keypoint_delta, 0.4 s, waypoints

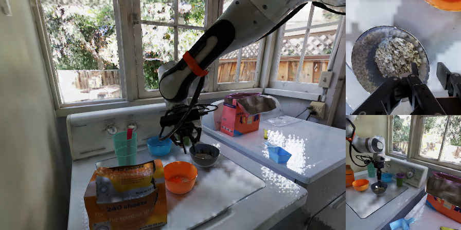R 67 329 606, 26 96 -6, -95 27 14, 33. Camera 396, 0 29 96, 100 1 0

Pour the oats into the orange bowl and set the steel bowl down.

R502507497465511509527493500
